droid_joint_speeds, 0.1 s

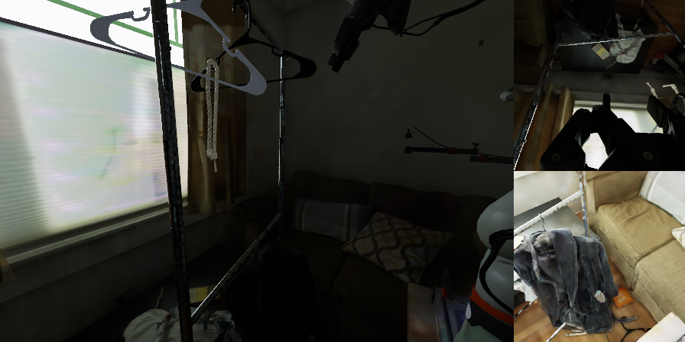R joints -27 -32 4 -96 18 88 -24, 403 -64 1014, 46 10 -88, -10 99 5, 51. Camera 198 589 824, 59 -79 -19, -80 -60 0

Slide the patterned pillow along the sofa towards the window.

[-0.07, -0.21, -0.30, -0.79, -0.08, 0.55, -0.60, 0.32]
